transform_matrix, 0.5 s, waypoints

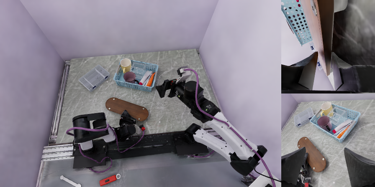R 238 -154 291, 87 43 -26, 35 -89 -30, 88. L 198 79 23, 84 -32 -44, -39 20 -90, 34. Camera -148 -1 940, 47 -3 -88, -10 -100 -2
right matrix: 0.359 0.351 0.865 0.238 -0.173 -0.886 0.431 -0.154 0.917 -0.304 -0.257 0.291; gripper: 0.088
left matrix: -0.374 -0.393 0.840 0.198 -0.926 0.202 -0.318 0.079 -0.045 -0.897 -0.439 0.023; gripper: 0.034

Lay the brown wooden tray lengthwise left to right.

right matrix: 0.358 0.351 0.865 0.238 -0.173 -0.886 0.431 -0.154 0.917 -0.304 -0.257 0.291
left matrix: -0.374 -0.406 0.833 0.198 -0.923 0.249 -0.293 0.086 -0.089 -0.879 -0.469 0.020; gripper: 0.000
